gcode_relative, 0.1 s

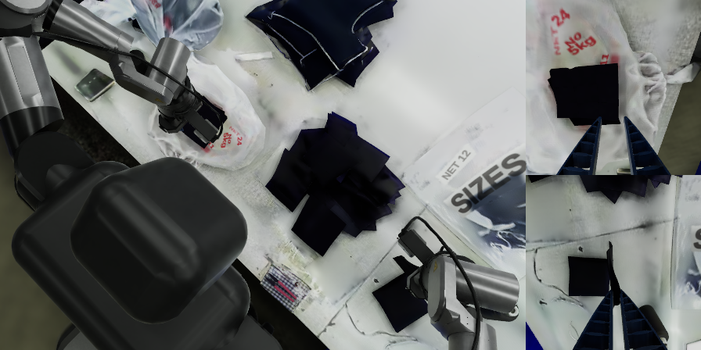R 377 -398 169, 13 -1 -99, 98 -14 13, 8. L 260 280 123, 0 0 -100, -100 -9 0, 28. Camera 110 -144 1150, 18 17 -97, 69 -72 0

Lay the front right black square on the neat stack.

T1 G91 G1 X1.2 Y-13.5 Z-3.1 A0.1 B0.7 C-1.0 S0.0
